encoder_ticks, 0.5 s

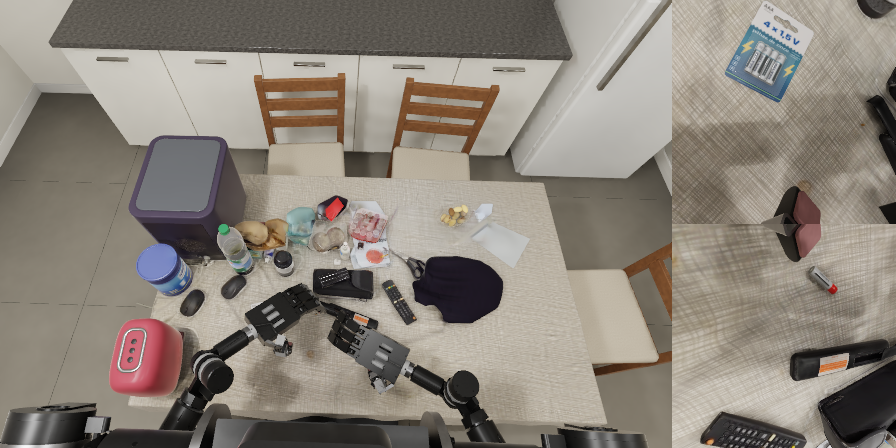R joints 94 -78 -117 -83 -74 -38 62, 293 -110 54, -28 72 -64, 96 25 -13, 113, tips -36 86 166, 55 205 223, 49 232 198, 53 250 165. L joints 83 84 115 94 129 33 44, 344 134 100, -33 -80 -50, -86 3 51, 115, tips -32 -93 163, 49 -213 208, 46 -239 182, 45 -258 151. Camera 79 -17 1371, 47 1 -88, 3 -100 0
3122,1159,721,1104,1203,1620,2753,113,-36,86,166,55,205,223,49,232,198,53,250,165,2988,3001,3352,3113,3511,2426,2554,115,-32,-93,163,49,-213,208,46,-239,182,45,-258,151

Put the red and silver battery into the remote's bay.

3108,1141,735,1135,1258,1610,2656,113,-35,86,166,54,205,223,49,232,198,53,250,165,2988,3001,3352,3113,3510,2426,2554,114,-32,-93,163,50,-213,208,47,-239,182,45,-258,151
